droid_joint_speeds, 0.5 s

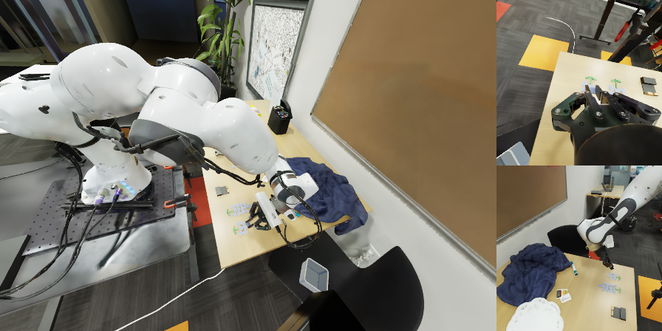R joints -46 67 23 -83 -37 103 -13, 425 -278 70, -64 5 -77, -7 99 13, 21. Camera 250 -507 754, 33 61 -73, 92 -37 10

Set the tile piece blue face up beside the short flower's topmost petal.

[0.10, 0.24, -0.06, 0.41, 0.04, -0.21, 0.06, 1.00]
